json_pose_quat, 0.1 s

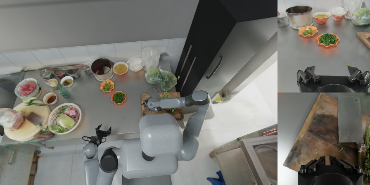R 452 -119 96, 26 -8 -96, 36 -92 17, 13. L 296 321 191, 78 -23 -57, -28 -96 1, 89. Camera -88 39 1430, 48 -2 -87, -9 -100 -2
{"right": {"position": [0.452, -0.119, 0.096], "rotation": [0.063, 0.972, 0.192, 0.119], "gripper": 0.013}, "left": {"position": [0.296, 0.321, 0.191], "rotation": [0.070, 0.879, -0.121, 0.456], "gripper": 0.089}}

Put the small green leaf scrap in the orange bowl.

{"right": {"position": [0.442, -0.117, 0.080], "rotation": [0.009, 0.966, 0.199, 0.163], "gripper": 0.014}}
